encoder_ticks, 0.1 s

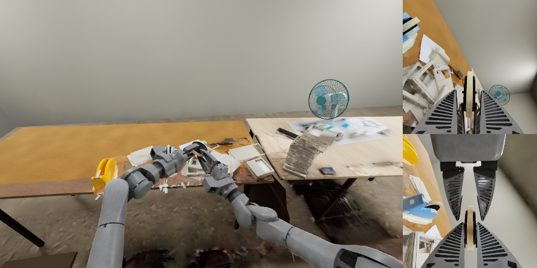R joints -34 -25 -54 -66 -38 11 -36, 650 26 214, 84 53 12, 11 -38 92, 25. L joints 51 -6 -12 -100 -67 51 9, 662 61 226, 80 -52 -30, 8 -40 91, 51. Base. Camera 63 27 758, 81 0 -59, 1 -100 1
1664,1767,1434,1298,1611,2168,1640,25,2628,1979,1910,913,1283,2628,2154,51,0,0,2048

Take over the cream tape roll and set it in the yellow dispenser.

1664,1767,1434,1298,1611,2168,1640,0,2627,1980,1911,914,1286,2626,2151,11,0,0,2048
